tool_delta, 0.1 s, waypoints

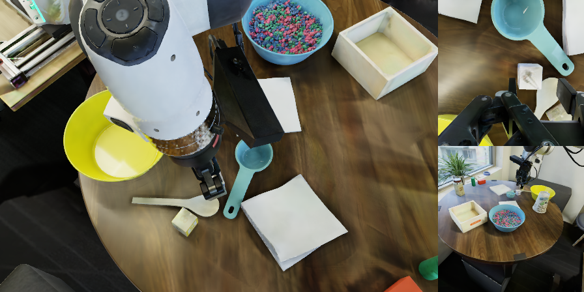R -15 549 235, 17 98 6, 34 0 -94, 50. Camera 615, 0 89 45, 100 0 0

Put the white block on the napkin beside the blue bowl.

R494501531500500500501
